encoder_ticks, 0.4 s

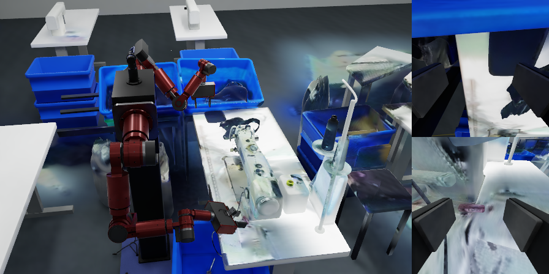R joints 87 -68 94 95 -134 32 -26, 416 -487 41, 88 18 -44, 20 -98 0, 58. L joints -128 -117 79 -107 41 137 -67, 373 429 104, -1 -2 -100, 100 2 -1, 78. Camera 116 -1555 1228, 11 82 -56, 99 -14 0
3041,1278,3115,3129,520,2413,1752,58,586,716,2946,831,2517,3606,1289,78

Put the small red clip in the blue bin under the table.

3058,1276,3094,3088,538,2389,1726,57,586,716,2946,831,2517,3606,1289,78
